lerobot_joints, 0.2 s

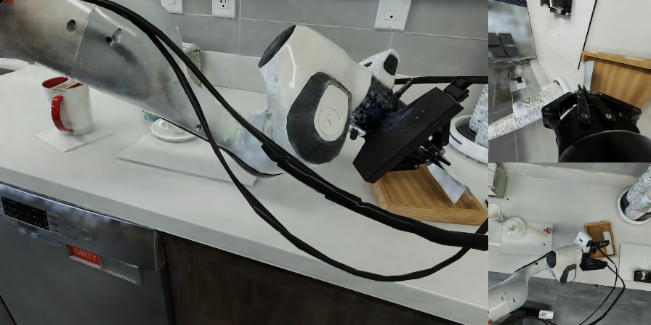R joints -9 69 -45 -67 8 175 -39, 733 -577 69, 41 -74 -54, -15 52 -84, 3. Camera 164 -461 348, 79 32 -52, 39 -92 2
{"j1.pos": -9.5, "j2.pos": 69.5, "j3.pos": -44.5, "j4.pos": -66.5, "j5.pos": 8.4, "j6.pos": 175.4, "j7.pos": -39.3, "grip.pos": 3}

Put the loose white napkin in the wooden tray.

{"j1.pos": -5.8, "j2.pos": 70.5, "j3.pos": -46.7, "j4.pos": -69.4, "j5.pos": 8.4, "j6.pos": 177.3, "j7.pos": -37.4, "grip.pos": 0}
